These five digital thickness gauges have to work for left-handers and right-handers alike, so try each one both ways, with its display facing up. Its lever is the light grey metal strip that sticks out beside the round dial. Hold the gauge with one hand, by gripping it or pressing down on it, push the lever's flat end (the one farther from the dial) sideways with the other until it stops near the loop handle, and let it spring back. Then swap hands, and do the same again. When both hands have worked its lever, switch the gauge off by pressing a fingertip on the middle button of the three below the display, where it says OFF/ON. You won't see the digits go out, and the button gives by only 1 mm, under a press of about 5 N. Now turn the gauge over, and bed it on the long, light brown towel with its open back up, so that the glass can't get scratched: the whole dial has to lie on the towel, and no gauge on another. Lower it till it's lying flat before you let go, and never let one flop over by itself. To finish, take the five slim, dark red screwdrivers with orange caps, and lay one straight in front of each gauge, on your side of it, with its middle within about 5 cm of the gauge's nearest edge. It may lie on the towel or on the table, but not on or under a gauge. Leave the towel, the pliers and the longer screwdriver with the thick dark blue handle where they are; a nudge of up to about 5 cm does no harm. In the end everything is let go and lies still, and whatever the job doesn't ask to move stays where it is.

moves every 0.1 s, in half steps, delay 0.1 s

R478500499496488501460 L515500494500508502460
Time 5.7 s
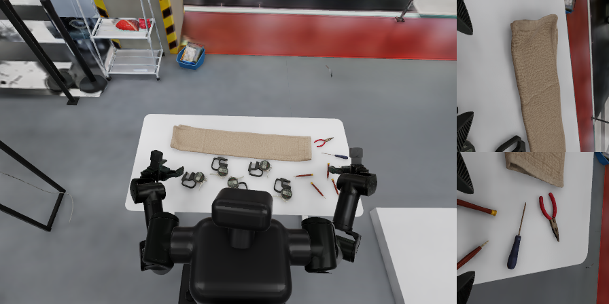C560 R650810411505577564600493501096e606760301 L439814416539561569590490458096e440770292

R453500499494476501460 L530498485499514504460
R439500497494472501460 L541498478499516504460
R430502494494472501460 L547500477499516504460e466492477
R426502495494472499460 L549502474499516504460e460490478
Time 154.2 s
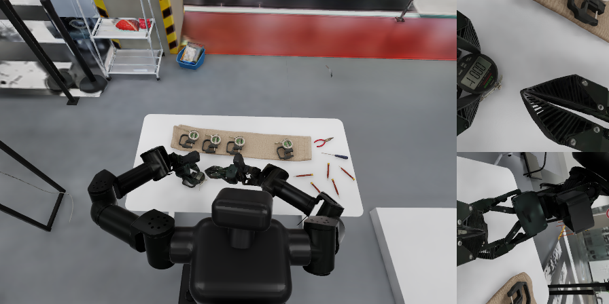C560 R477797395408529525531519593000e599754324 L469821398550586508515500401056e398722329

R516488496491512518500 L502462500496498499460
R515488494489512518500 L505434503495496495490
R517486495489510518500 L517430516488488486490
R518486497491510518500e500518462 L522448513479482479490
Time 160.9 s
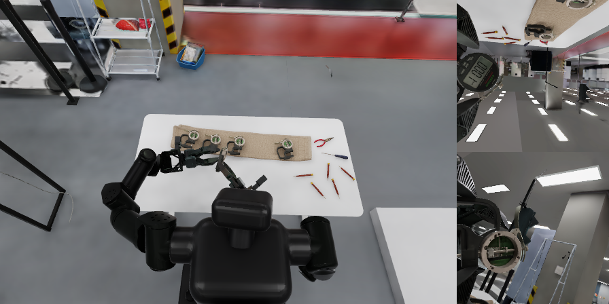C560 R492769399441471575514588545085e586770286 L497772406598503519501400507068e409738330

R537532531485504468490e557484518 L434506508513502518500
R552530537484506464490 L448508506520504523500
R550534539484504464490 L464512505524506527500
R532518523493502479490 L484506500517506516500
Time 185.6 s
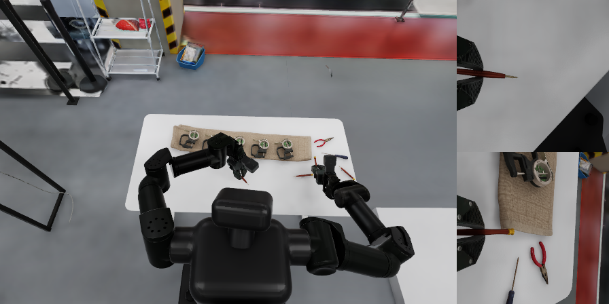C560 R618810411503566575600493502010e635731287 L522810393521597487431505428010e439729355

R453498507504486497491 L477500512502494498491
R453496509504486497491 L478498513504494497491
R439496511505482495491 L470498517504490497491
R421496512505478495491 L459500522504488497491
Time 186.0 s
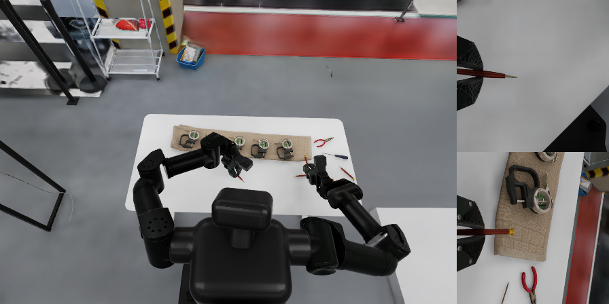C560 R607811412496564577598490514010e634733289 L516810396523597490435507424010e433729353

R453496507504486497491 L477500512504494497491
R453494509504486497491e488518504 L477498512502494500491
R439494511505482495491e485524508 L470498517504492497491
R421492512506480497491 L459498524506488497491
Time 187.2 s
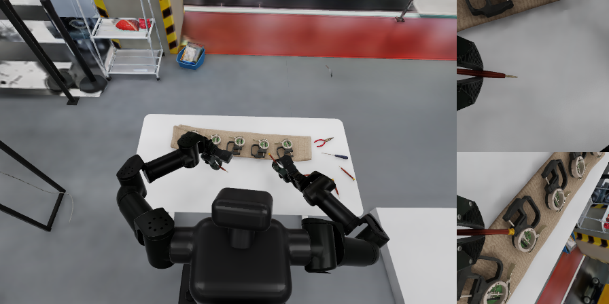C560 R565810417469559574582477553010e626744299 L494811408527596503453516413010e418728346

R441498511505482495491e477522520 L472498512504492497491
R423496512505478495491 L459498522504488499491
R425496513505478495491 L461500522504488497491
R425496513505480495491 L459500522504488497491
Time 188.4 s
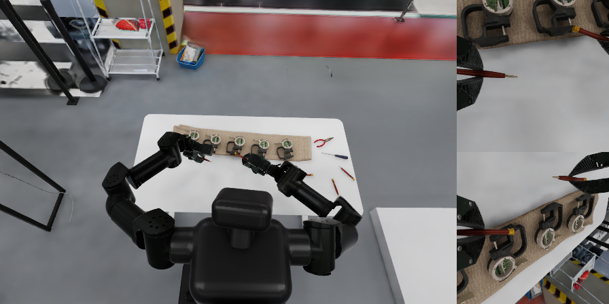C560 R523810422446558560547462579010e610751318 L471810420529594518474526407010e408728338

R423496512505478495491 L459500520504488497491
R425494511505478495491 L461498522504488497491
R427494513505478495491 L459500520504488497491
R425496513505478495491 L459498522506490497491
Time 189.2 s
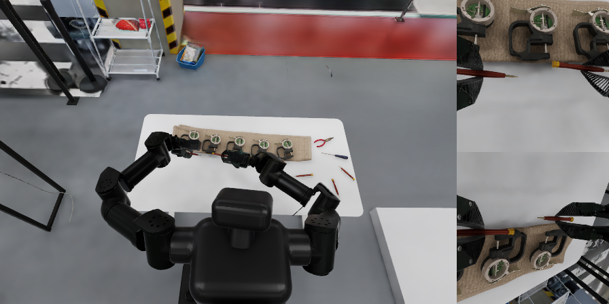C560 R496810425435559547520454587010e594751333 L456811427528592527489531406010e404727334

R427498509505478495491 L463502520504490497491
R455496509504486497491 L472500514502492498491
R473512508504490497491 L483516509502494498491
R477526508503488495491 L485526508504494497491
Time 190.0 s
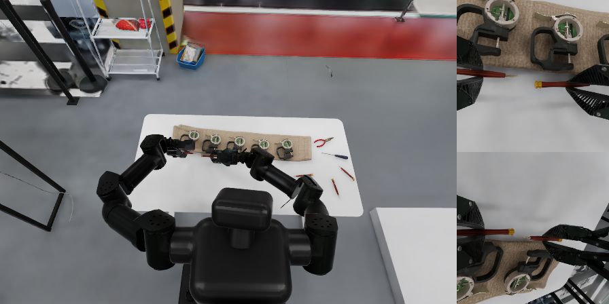C560 R482816427430561537502451587010e580748340 L449817432527591533498534406010e405730333

R500516502 L500518500
R498516500 L502516500
R498514498 L502514498
R498512498 L500514500
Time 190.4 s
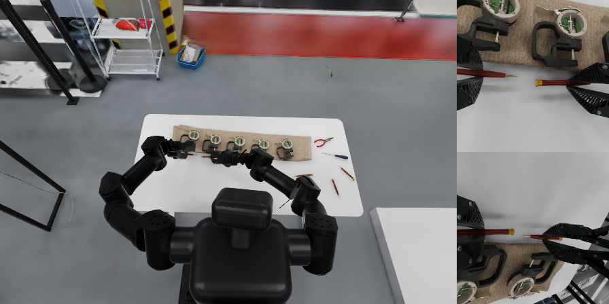C560 R482820427430561537502450587010e578749340 L449820432527591532498534406010e406732333

R500512500 L500514500
R500508500 L502508500
R500504498
hold
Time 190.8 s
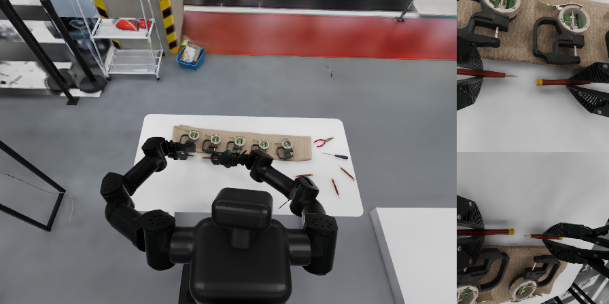C560 R482821427430561537502450587010e577749340 L449822431527591532498534406010e407732333

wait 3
R499498496500500500514 L500500500500500500514
R499498494500500500508 L500500500500500500508
R504476497500500500506 L500476500500500500506
R506454501 L500452500
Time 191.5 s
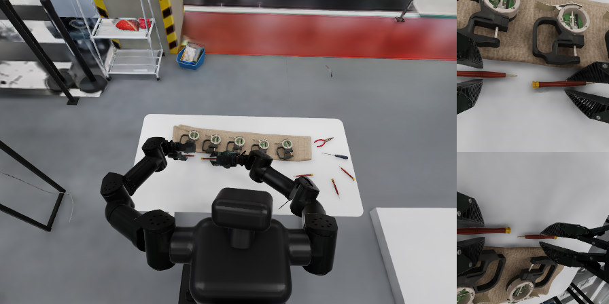C560 R481821426430561536502451587016e579749340 L449822431527591532498534406017e406732333

R530438497498510502500 L497434496500498498500
R557434491495518505500 L497430490497496496500
R574464483492518503500 L496454484495496497500
R576490482494518503500 L498476486497496496500
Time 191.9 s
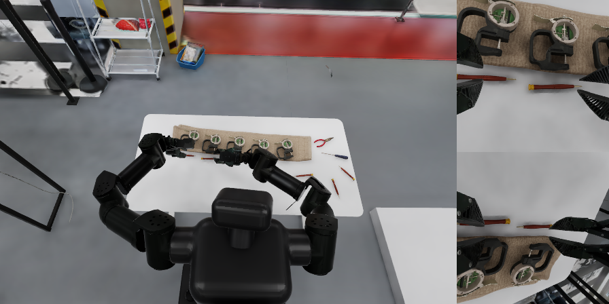C560 R488810424432561540509453588017e589749337 L448811430527591531500532405017e402728331

R576502480494518503500 L497492480495496497500
R576504478492516503511 L495494481495496497540
R576502480492516503511 L495492481495496497540
R578502482492518501508 L495492481495496497540
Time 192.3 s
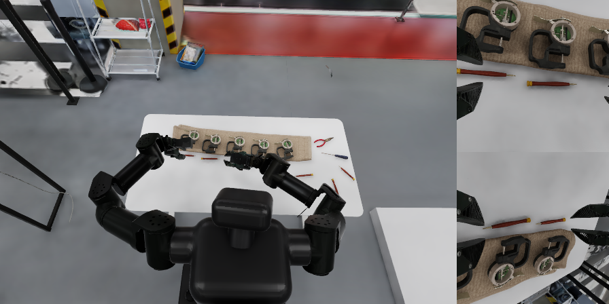C560 R502809420435562545521458588022e600750329 L448808426529591530503530405035e400726329

R549502489496510501500 L498494486498496498540
R547500489496510503500 L496496486498496498540
R560500485494514503500 L498494484495498497530
R578502482494518501500 L493492483495496497516
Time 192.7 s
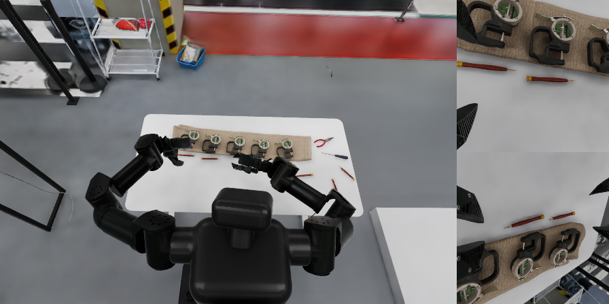C560 R513809417439562548530461587027e608749323 L448807423529591528505528404086e398726327

R578502480494518501500 L495490481495496497506
R576502478492516501500 L497492480496496499500
R576502480492516503500e535494452 L497492480496496499500
R549500491496510501500e519500467 L498494486
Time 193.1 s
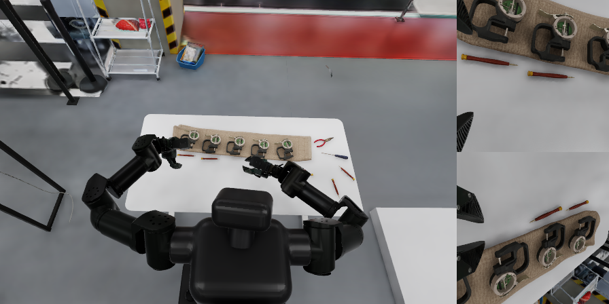C560 R528809413444564552541466585027e616747315 L447806420530592526508525404097e397724325

R549504487496512501500 L496494486498498498500
R560498485496514503500 L497494482497496496500
R578504480494516501500 L495494481495496497500
R578502480492518501500 L495492481495496497500
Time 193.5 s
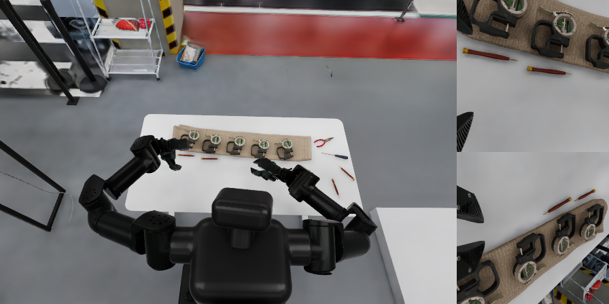C560 R538809410447565555549469582027e621746308 L446805417531592525511523403097e395723324

R576502480492518501500 L495490481495496497500
R578502480494516501500 L495492481496496499500
R549502489496510501500 L496496488
R549502489496510501500 L498496488498498498500
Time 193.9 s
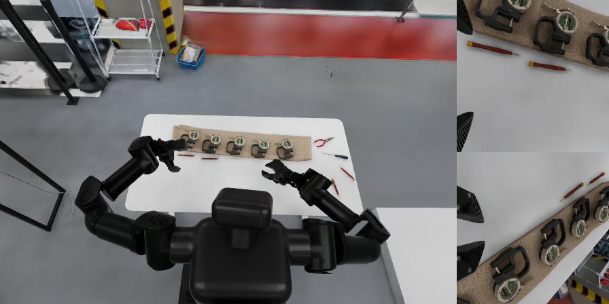C560 R552810406453567558558474577027e628741301 L446803414532592524513520403097e393722322

R560498483494514503500 L497494482497496496500
R578502480494518501500 L495492481495494497500
R547500489496510501500e512486474 L496494488
R547502487496508501500e512486474 L498494488
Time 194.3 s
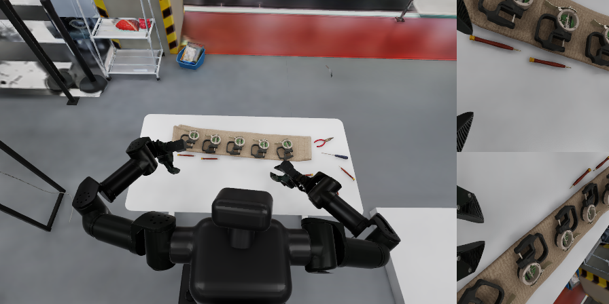C560 R563810403457568560566478572027e632736295 L445803411533592523516518403097e392721320

R560498483494514503500 L497492482498498498500e494502487
R578502478494518501500 L495492481495496497500e494500485
R547500489498510500500 L496496488
R547502487496508501500 L496494486498496498500
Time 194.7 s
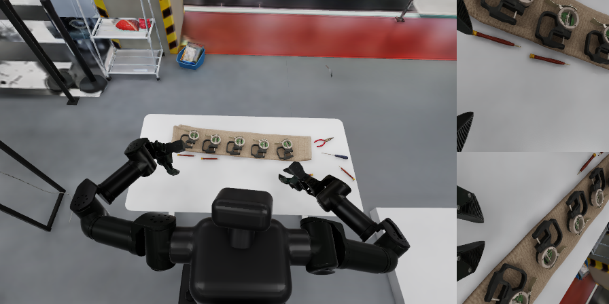C560 R574810400462569561572481566027e635732290 L445801408534592522518516403097e391721318

R562500482494514501500 L497492482496496499500
R582502481492518499500 L495492481495496497500
R549504487494510501500 L498494488
R551502488496510499500 L496496488
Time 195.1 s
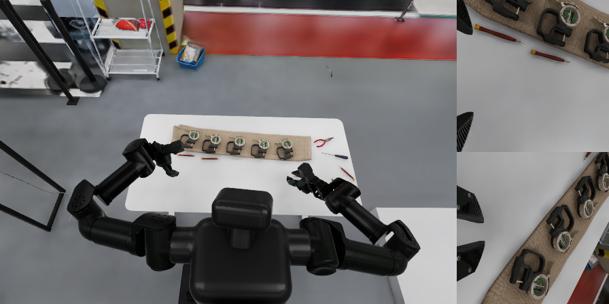C560 R585810397466571562578485561027e639725287 L444800405535591520521513403097e390719316

R562500482494514501500 L498494484498498498500
R578502480494516501500e514456484 L495492481495496497500
R580504478494516501500e511460482 L495490481495496497500
R577506476492516501500 L495492481496496499500
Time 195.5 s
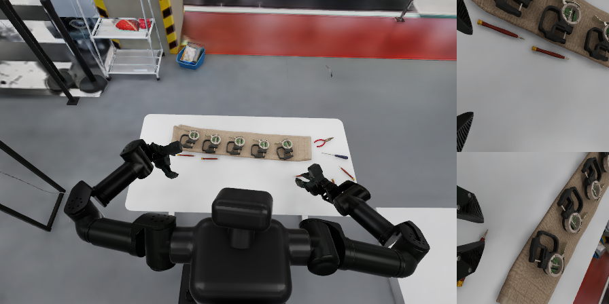C560 R597810394471572563584488553027e641717285 L444799402536591519522511403097e389718314

R578504478492516501500 L495492481496496499500
R547504487494510501500 L498494488
R546504485496510501500 L496494488498496498500
R560500481494514501500 L498494484495496497500
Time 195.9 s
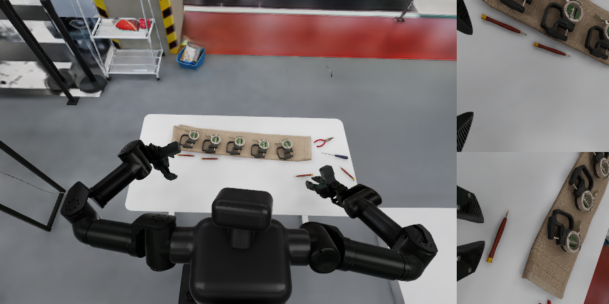C560 R608810390475575562589492546027e642713281 L443798399537591518525509403097e388716313

R578502478492518501500 L495492481496496499500
R576500480494518503500 L495492481496496499500
R576500482494518503500e489518465 L495492481495496497500
R576500480494518503500 L495492481495496497500
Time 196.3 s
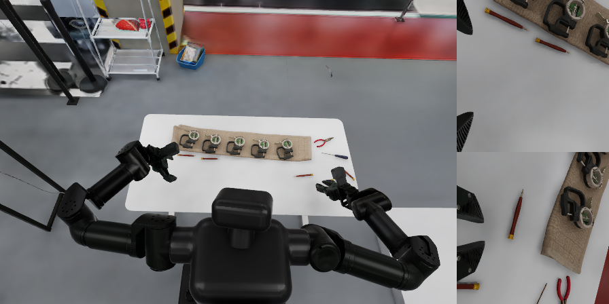C560 R622811385481578560593495536027e641715275 L443797395538591516527505404097e386714311

R573496485496518503500 L495492483
R563498486496516503500 L496492484498496498500
R551500486496514503500 L496494486
R543498489496510501500 L496496488
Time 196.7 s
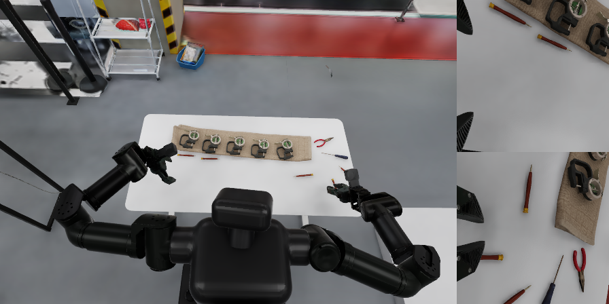C560 R635811382486579559597498525027e639717270 L442795392539591515530503405097e385711309

R535498491496508501500 L498496490498498498500
R520498497 L499496494
R516500498498504500500 L499498496
R517500495498506502500 L499498494
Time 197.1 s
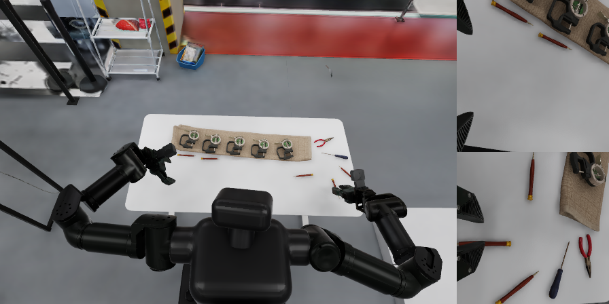C560 R641811380489581558598499521027e639716270 L442795391540590515531502405097e385710308

R520498497498506502500 L499496494498498498500
R518498497498506500500 L499496494
R518496497498506500500 L497498494
R516496500500506500500 L497498494
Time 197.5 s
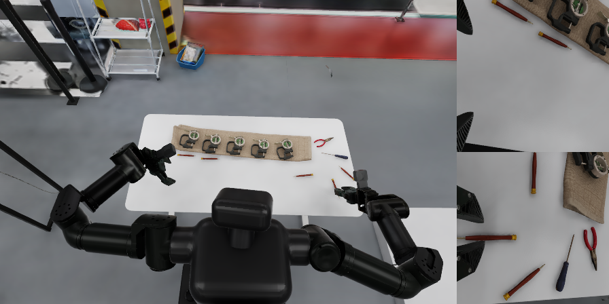C560 R644811379490582557599500517027e639716270 L442795390541590514532501405097e385710307

R516498500 L499498496498498500500
R510498500
R506496501
R502496502
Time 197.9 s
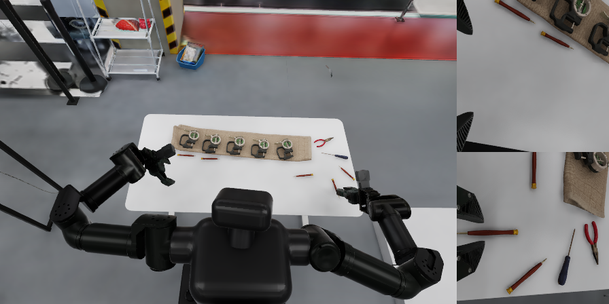C560 R646811379491582557599500515027e639717270 L441795389540591514532500405097e384709307

hold
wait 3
R498514510
R497526519
R496544527
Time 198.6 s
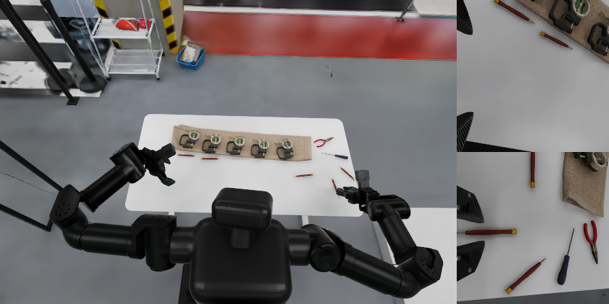C560 R646813380491581557599500515027e639717271 L442794389540590514532500405097e384709307

R497556533
R499552518
R501536508
R503516506500502500473
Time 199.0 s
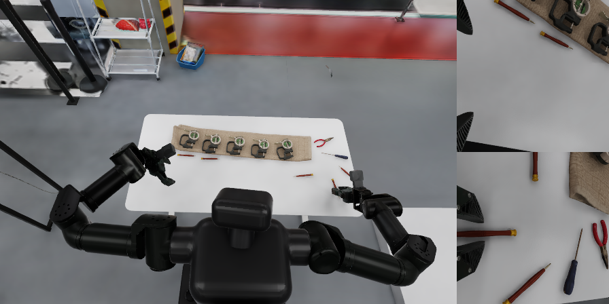C560 R645823384491582557599500515027e640718279 L442794389540590514532500405097e384709307

R503504504500502500473
R502500502500500500481
R502502500500500500491
R502502500500500500491
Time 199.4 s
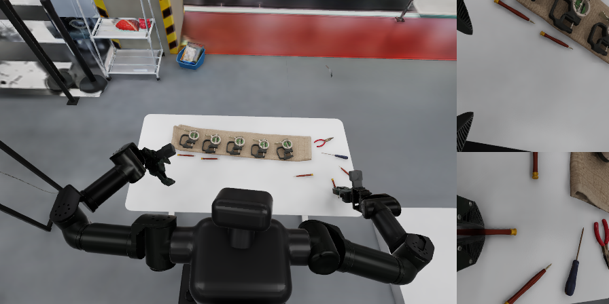C560 R645824385491582557599501515010e640719280 L442794389540590514532500405097e384709307

R502502500500500500491
R502476498
R502452498
R475430512502488498491
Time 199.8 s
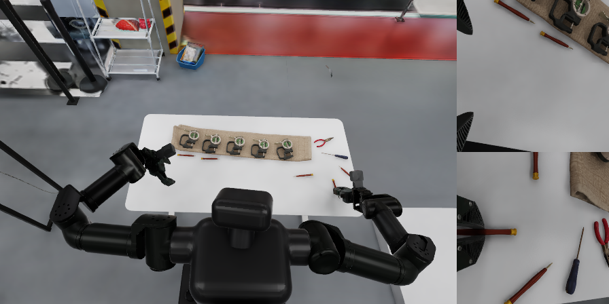C560 R645821384491582557599501514010e640718279 L442794389540590514532500405097e384709307

R448424520505478495491e501486482
R433452524507476495491e501496494
R429482525506480497491
R426500519504478497491
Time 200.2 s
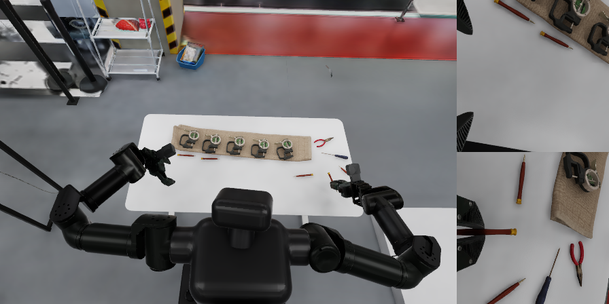C560 R635811387486580558596497527010e641714277 L442794389540590514532500405097e384709307

R454494517504486497491
R456496515504486497491
R439496521504482497491
R425496526503478495491
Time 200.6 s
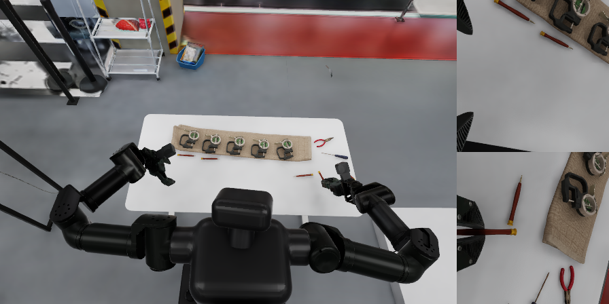C560 R624811390481579558593495537010e642713281 L442794389540590514532500405097e384709307

R456496517504486497491e501496522
R458496515504486497491e498510512
R438496519504484497491
R425492526506478497491
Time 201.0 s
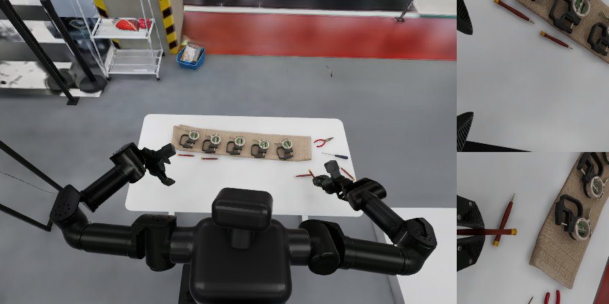C560 R614811393477579556588492547010e642712287 L442794389540590514532500405097e384709307

R424488532508478499491
R422492530506480499491
R420492530506480499491
R449490522506488499491
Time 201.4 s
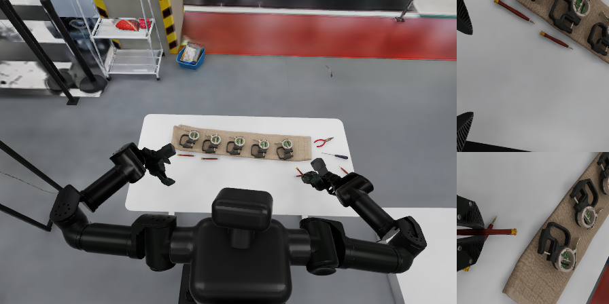C560 R600811398471578555579488560010e640721290 L442794389540590514532500405097e384709307

R452492517506488499491
R440496519504482497491
R420496522504478499491
R450490520504488499491
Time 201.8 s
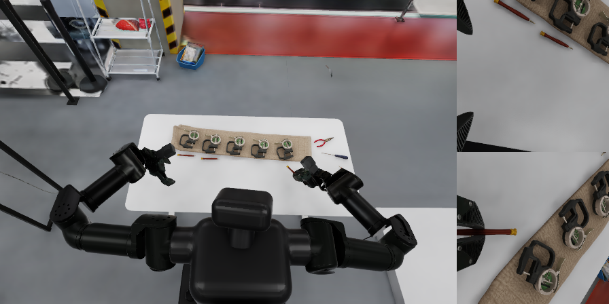C560 R589811401466578553572485568010e637727293 L442794389540590514532500405097e384709307

R452492517504488499491
R441496521506482497491
R423496524506478499491
R454494517504488499491
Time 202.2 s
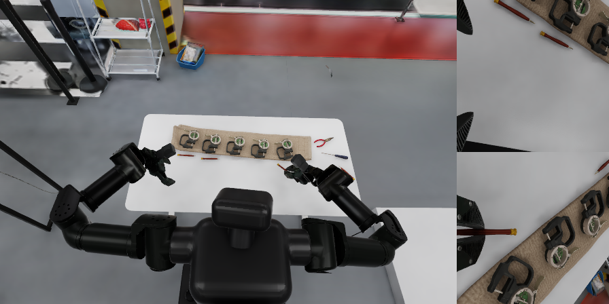C560 R577811404461577551563482575010e634733298 L442794389540590514532500405097e384709307

R456494517504488499491
R442498521504484497491
R423496524504480497491
R425494524506480497491
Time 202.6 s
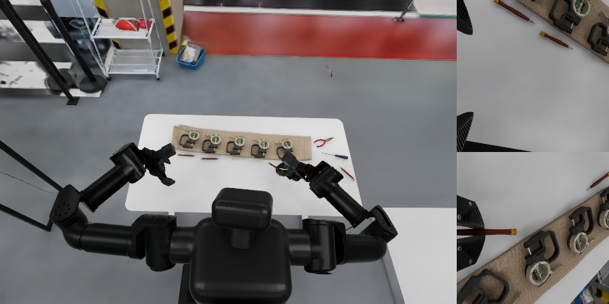C560 R567811408457577548554479581010e630737304 L442794389540590514532500405097e384709307

R425494526506478497491e465528538
R425498524506478497491e463528538
R452496515504488499491
R453496513502488500491
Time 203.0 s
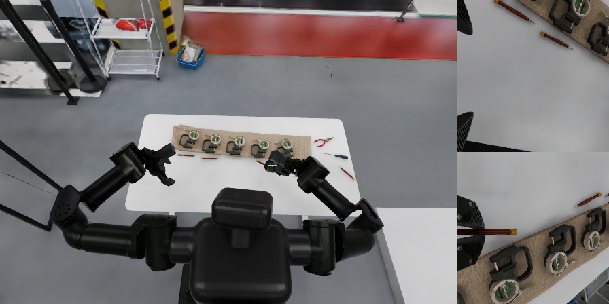C560 R553811412453576544542475587010e623742312 L442794389540590514532500405097e384709307

R444496521504484497491
R425494524506480497491
R425496524506478497491
R425496524506478497491
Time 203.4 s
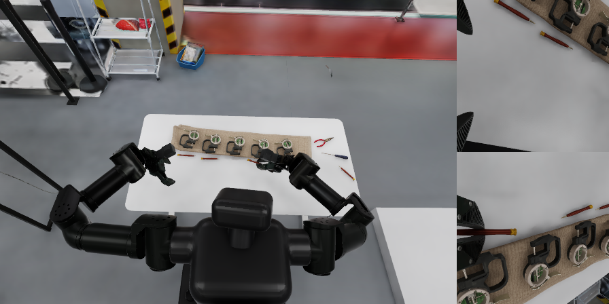C560 R541811415449576540531473591010e617744318 L442794389540590514532500405097e384709307

R427496525506480497491
R427496523506480497491
R427498523504478497491
R431498523504480497491
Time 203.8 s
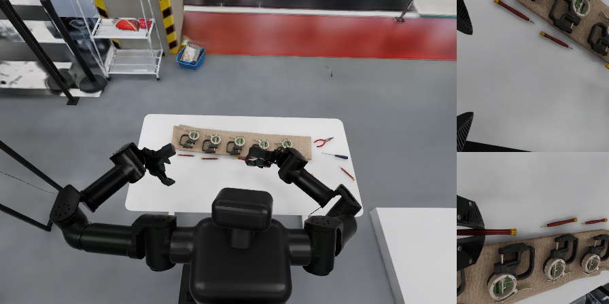C560 R527811419445576535516469594010e609745327 L442794389540590514532500405097e384709307

R458496516504488497491
R469512509504490497491
R475526510504488497491
R473528506502488498491
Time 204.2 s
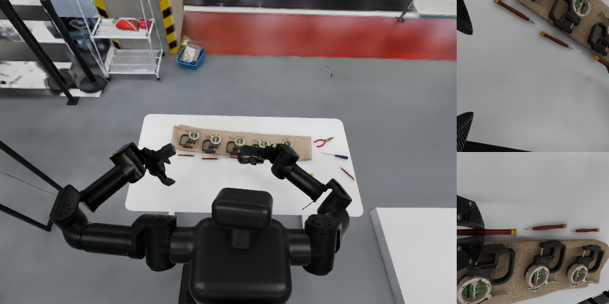C560 R518813422444577531506466594010e603745333 L442794389540590514532500405097e384709307

R487524506500494500491
R494520503
R500520502
R498518498
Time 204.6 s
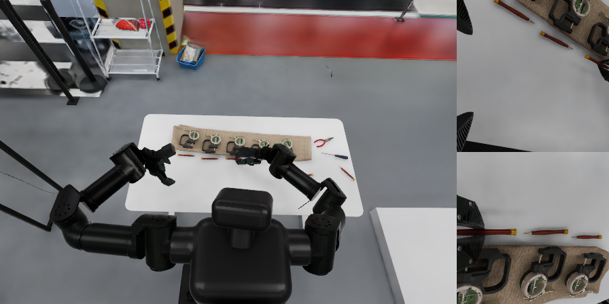C560 R515818423443577529503466594010e599746335 L442794389540590514532500405097e384709307

R498516498
R500514498
R500514498
R500514498
